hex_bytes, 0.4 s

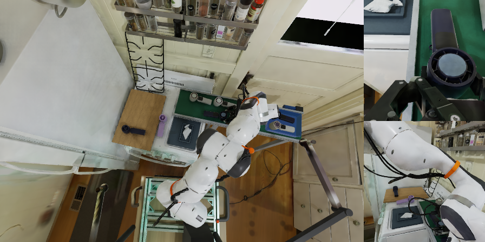R 270 1056 379, -73 67 15, 21 2 98, 56. Camera 1152, -1 95 31, 100 1 0

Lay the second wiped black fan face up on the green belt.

8037FC7F7800800800D0F
